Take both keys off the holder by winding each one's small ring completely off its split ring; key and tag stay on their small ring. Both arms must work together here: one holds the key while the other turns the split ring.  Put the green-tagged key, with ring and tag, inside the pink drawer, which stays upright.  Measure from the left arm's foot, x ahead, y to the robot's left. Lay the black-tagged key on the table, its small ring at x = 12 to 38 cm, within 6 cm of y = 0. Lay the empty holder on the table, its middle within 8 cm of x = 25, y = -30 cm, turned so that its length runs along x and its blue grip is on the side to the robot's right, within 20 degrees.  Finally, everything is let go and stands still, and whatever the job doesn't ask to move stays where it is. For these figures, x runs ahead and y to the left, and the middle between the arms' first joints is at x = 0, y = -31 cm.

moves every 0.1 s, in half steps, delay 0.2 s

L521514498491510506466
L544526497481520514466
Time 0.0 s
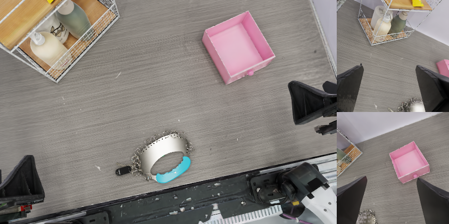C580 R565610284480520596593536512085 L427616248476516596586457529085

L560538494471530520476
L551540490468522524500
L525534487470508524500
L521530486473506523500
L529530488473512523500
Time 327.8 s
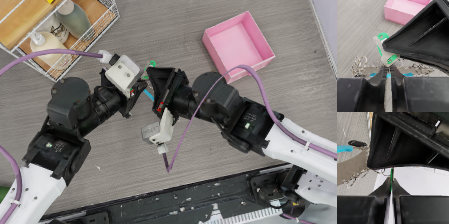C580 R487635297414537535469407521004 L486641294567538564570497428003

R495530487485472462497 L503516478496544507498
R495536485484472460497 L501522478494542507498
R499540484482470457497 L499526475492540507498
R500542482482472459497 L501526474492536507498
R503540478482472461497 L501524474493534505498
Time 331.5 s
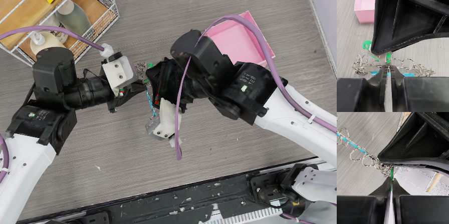C580 R487638296425566509436425519004 L487642292586539534537499407003

R497492504
R497494504
R502500502
R504502503
R505502503
R505502503
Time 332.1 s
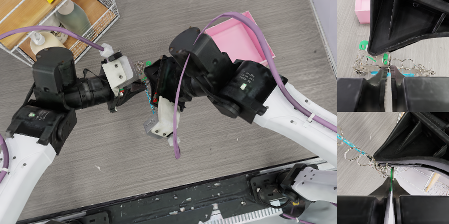C580 R486636296425565509437425519004 L487641292586539534537499407003

R505504505
R503506505
R501508504
R502508502
R500508502500494500497
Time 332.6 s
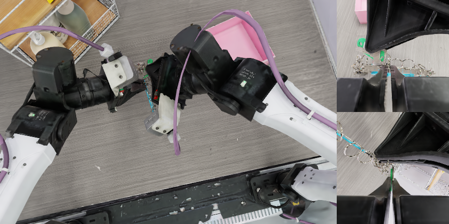C580 R487637298425566510437425520004 L487641292586539534537499407003

R498508502502492500497
R498508502502492500497
R496508501502494502497
R496504499502494502497
R496502499504494503497
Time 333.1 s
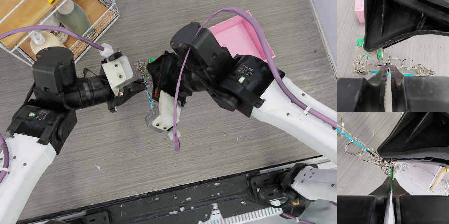C580 R487639299426567510436426521004 L487641292586539534537499407003

R496502499504494503497
R496502499504494503497
R496502499504494503497
R496502499504494503497
R496502499504494503497
R498504500
R498506500
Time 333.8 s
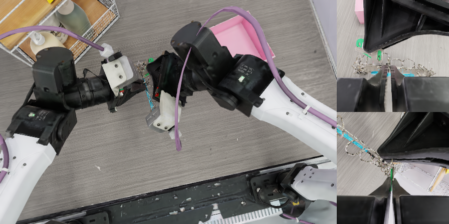C580 R487639299426566509436426520004 L487641292586539534537499407003

R500506500
hold
hold
hold
hold
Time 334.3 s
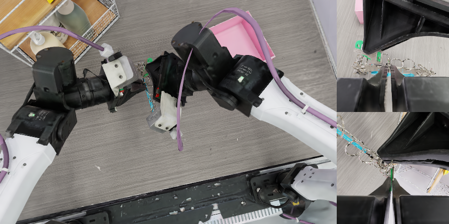C580 R487639299425565508437425518004 L487642292586539534537499407003

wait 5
R501492513502504498497 L505504487496504497498
R501484525506508501497 L510508473493506496498
R503480535508510502497 L514510464489508496498
R503476544512512502497 L517512457485510495498
R506474548516514503497 L519512451481514494498
R509468555520518504497 L521512447477516491498
R513470556518520502497 L524510446480518490498
R518474559516520499497 L526508442482520490498
R522484560515522495497 L529502441482522488498
R528492563516524493497 L531498439484522486498
R531504564514526491497 L533490440485524485498
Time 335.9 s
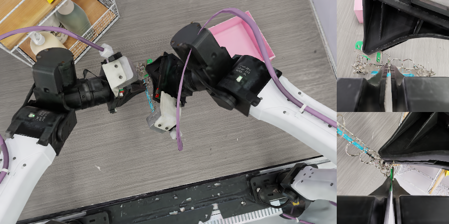C580 R486640299425566507436425518004 L486642292586539534537498407003

R531510564514526491497 L533486442487524485498
R533514564514526491497 L533486440487524485498
R535520565515526489497 L533482440487524485498
R535522565515526489497 L533480440487524485498
R537524565515526489497 L533476442487524485498
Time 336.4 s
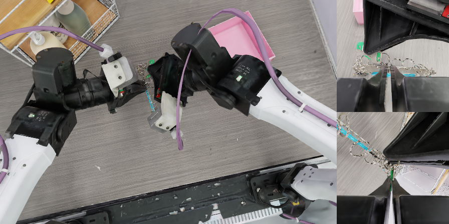C580 R488642299426567507435427520004 L487641291586538533536498407003

R539528567515528489497 L533474440489526483498
R541528568515528487497 L533470440489526483498
R542530570515530487497 L535466442489526483498
R544528571515530485497 L537464442492526482498
R544528571515530485497 L537464442492528482498
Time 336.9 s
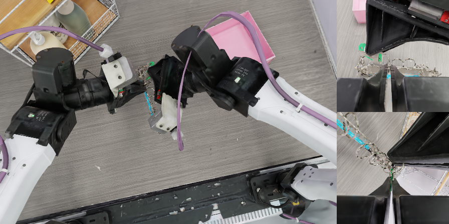C580 R487644299426567506435426520004 L487642291586539533537497407003

R546526571515530485497 L539462443492528482498
R546526571514530482497 L539462443492528482498
R546524571514530482497 L539462443492528482498
R548524572514530482497 L539462443494528480498
R546524571514530482497 L539460443494528480498
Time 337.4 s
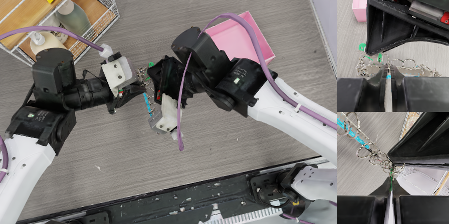C580 R487644299425566506436426519004 L486642291586540533537497407003

R546524571514530482497 L539462443494528482498
R548524572514530482497 L539462443494528482498
R548524572514530482497 L540456437492530480498
R546524571514530482497 L541452433492530480498
R546524571514530482497 L542446429492532478498
R548524572514530482497 L543442423492534478498
R548524572514530482497 L546436420493534476498
R548524572514530482497 L546432416493536476498
R548524572514532482497 L547426412493536474498
R548524573516532483497 L547428412493536474498
R549524576516532481497 L547428414493536474498
R549526576516534481497 L548430416493536474498
R549530578516534481497 L548434416493536474498
R549530578516534481497 L548434418493536474498
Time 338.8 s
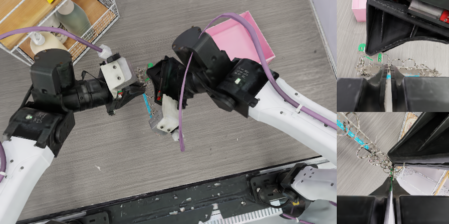C580 R487644298424565505436425519004 L486641290586540533537496407003

R549530578516534481497 L548434418493538474498
R551530578516534481497 L548434418493538474498
R549530578516534481497 L548434418493538474498
R549530578516534481497 L542428415496538471498
R549530578516534481497 L537422412499538465498
R549530578516534481497 L533416411502540462498
R553532577515534479497 L532414409505542458498
R557538577513536476497 L534414407505546456498
R561542578514538474497 L536414405508548455498
R565544579514538472497 L536412405511550455498
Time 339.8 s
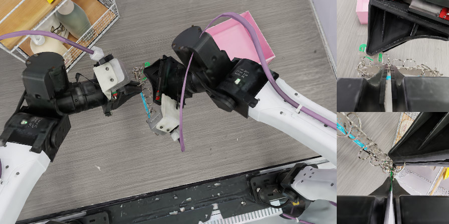C580 R485642298422562504439423517004 L484639290586536536539497408003

R567546580512540470497 L534408405513550458498
R569548582512540470497 L536404405515552458498
R570550584513542468497 L536404405518554461498
R572554585513542468497 L538406408518554465498
R574556585511544468497 L540408408517554469498
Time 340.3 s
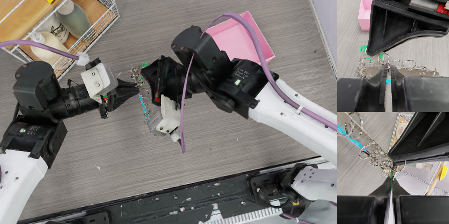C580 R484640297420560503441421515004 L483638289589525537539496408003

R574558585511544466497 L540410406516554473498
R574560583509544465497 L542414407518554475498
R574562585509544465497 L542416407517554477498
R574562585509544465497 L542416407517554477498
R574562583509544465497 L542416407519554477498
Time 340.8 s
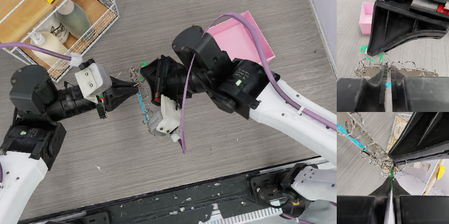C580 R483639297420560503441420514004 L482637289590521538540495408003

R574562585509544465497 L542416407519554479498
R574564585509544465497 L539412402519554477498
R574562585509544465497 L536408397517556477498
R574562585509544465497 L535406393517556477498
R576566586509544465497 L535408393517556477498
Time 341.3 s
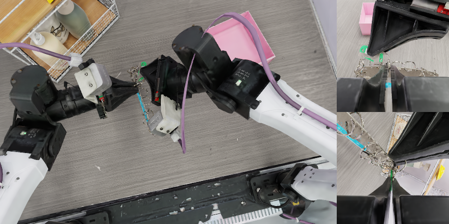C580 R483639297420560503441420514004 L482637289590521538540495408003

R578570586508544463497 L536408389515558479498
R580574586506546460497 L535410385515558479498
R582576587506548460497 L536414387515560479498
R585578592507548458497 L537410385515560477498
R586580594507550458497 L538412387517560477498
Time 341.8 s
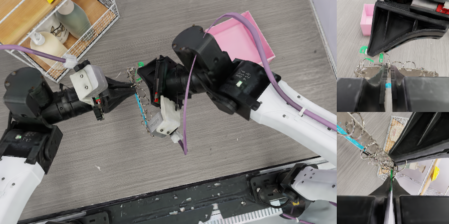C580 R482637296418557502444418512004 L481635288590520539541495409003

R588580596507550458497 L537410385517560477498
R590582597507552457497 L538412385515560477498
R590584597507552457497 L538414387515562477498
R592586599508554455497 L539414384515562477498
R593588599506554454497 L538414385515562479498
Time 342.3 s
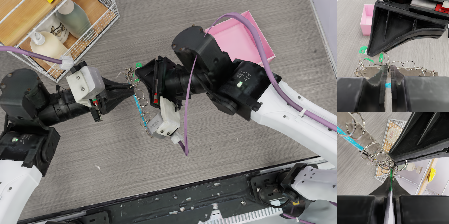C580 R481636295417555500445417511004 L480634287590520539541495409003

R593588601506554454497 L538416385515562479498
R595590602506554454497 L540416388515562479498
R595590604508556455497 L542416388515562477498
R595590604508556453497 L542416390515562477498
R597590604508556453497 L542416390515560477498
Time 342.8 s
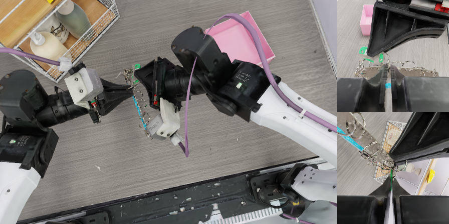C580 R481636294416555499445417511004 L480633287590520539540495409003

R597590604508556453497 L542416390515560477498
R596590606508556453497 L542416390515560477498
R596590606508556453497 L542416390515560477498
R596590606508556453497 L542416390515560477498
R596590606508556453497 L542416390515560477498
R597590604508556453497 L542416390515560477498
R597590604508556453497 L542416390515560477498
R596590606508556453497 L542416390515562477498
R596590606508556453497 L542416390515560477498
R596590606508556453497 L542416390515560477498
R596590606508556453497 L542416390515560477498
R596590606508556453497 L542416390515562477498
R596590606508556453497 L542416390515562477498
R596590606508556453497 L542416390515560477498
R596590606508556453497 L542416390515560477498
R500500500500500500497 L500500500500500500498
hold
R504502503 L503498496
R507506508 L503496496
R507506508501504496497 L503494496
R507506508501504496497 L503494496
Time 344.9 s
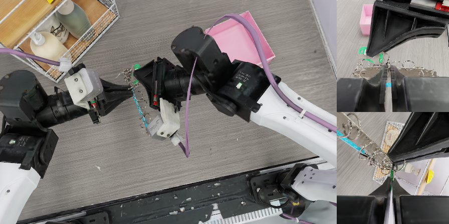C580 R480635294416554499446417510004 L480633286590520538540495409003

R507506508501504496497 L503496496
R506502509501508494497 L503496495502504500498
R506496509502510490497 L504496493504506503498
R506492509502514488497 L506496493504508503498
R508484512503516484497 L506494493505508505498
R508474512503520486497 L505492495503506505498
R507466514501522486497 L505494497503504507498
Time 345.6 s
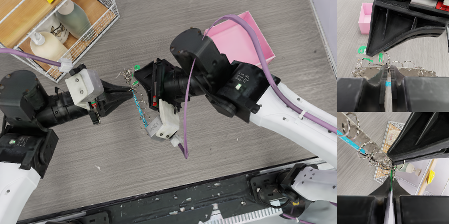C580 R481636294417556499445417510004 L480634286590521538540495408003

R506470509499522485497 L505498497500502508498
R507468508499524485497 L505500497498500510498
R505470505500522492497 L505502497496494511498
R504472503501522496497 L505506497495488513498
R500472500502518502497 L504508499495484513498
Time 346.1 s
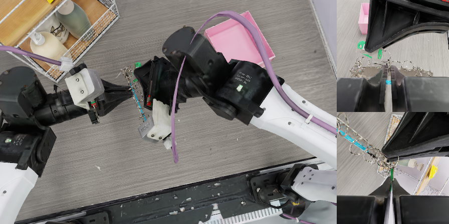C580 R481632294421561505440421514004 L480633286590522537538497408003

R496466497503518505497 L502506502497482514498
R497462495504518511497 L501504504497476514498
R497460495506520518497 L499506504496470511498
R495458493507520524497 L499504506494466511498
R494458491508520528497 L497508505494462509498
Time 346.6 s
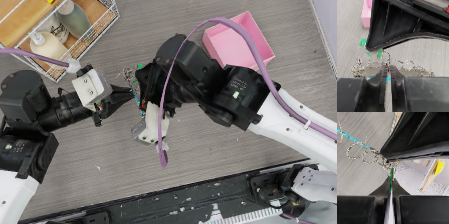C580 R482633293425565513438424521004 L481633285585529543546497411003

R491456492508518530497 L494516507492460511498
R489460492508518530497 L492520509492458511498
R489458494508518530497 L489518512494456509498
R489456494510518531497 L487516514494456507498
R491454494509518533497 L487514514496456507498
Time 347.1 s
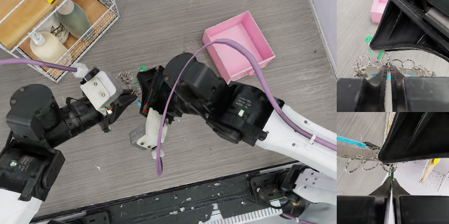C580 R482633292421557523448418524004 L482632284576534556560498420003

R491454494511518533497 L486510516496456507498
R491452494511518535497 L486508516498454508498
R491450492511518535497 L485508515498454508498
R491450494510514531497 L483506515501462506498
R491448494507508526497 L483506515501472504498
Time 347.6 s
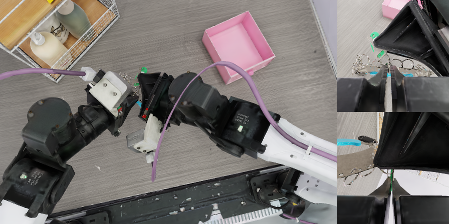C580 R483633292419549532457413525004 L482633284564539566573497431003

R489448496506504522497 L483504515504480503498
R491452492504502519497 L485504513504484503498
R492458490503500515497 L489504512504488503498
R492460488503500515497 L490502510504490503498
R494464489501498513497 L492502509504492501498
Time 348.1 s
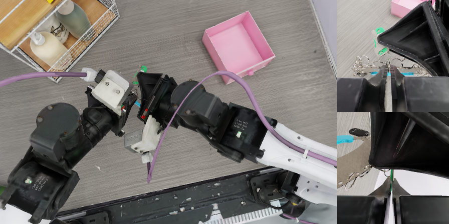C580 R482632293418542539465410525004 L481634285555541573580498440003

R495470493502498511497 L494502507504494501498
R498480500503500507497 L499502506
R498486502 L500504502
R498490502 L498508500
R498494502 L498508500
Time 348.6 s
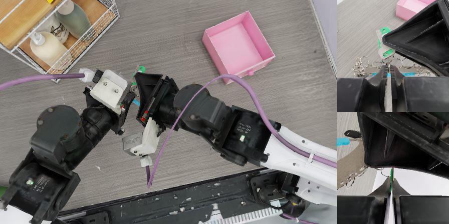C580 R482628291416538539470408524004 L480633286552539576583500444003

R500494502 L500510498
R500494500 L500510498
R498494500 L500510498
R500494500 L500508498
R500494502 L500508498
R500494502 L500508498
